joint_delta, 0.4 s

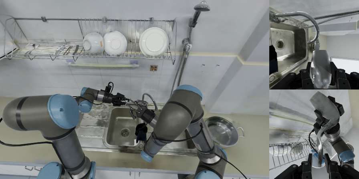R joints -32 -127 -135 94 89 146, 410 21 455, 54 83 17, -65 53 -55, 32. L joints -83 -106 -123 -54 21 15, 492 50 351, 6 -94 -34, 1 -34 94, 46. Camera -104 -39 1162, 67 4 -75, 5 -100 0

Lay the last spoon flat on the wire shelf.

R434488436577565513519 L581658528283589617459
